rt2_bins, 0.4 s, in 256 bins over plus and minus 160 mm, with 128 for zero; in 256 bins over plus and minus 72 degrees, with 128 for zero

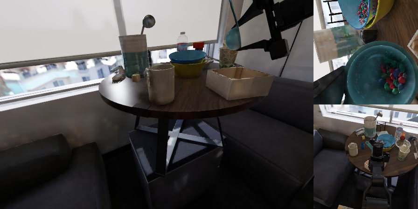R 406 55 163, 89 13 -45, -45 5 -89, 55. Camera 201 488 175, 74 -48 -47, -57 -82 -6

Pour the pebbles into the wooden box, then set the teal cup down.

0 128 128 136 177 114 110 128
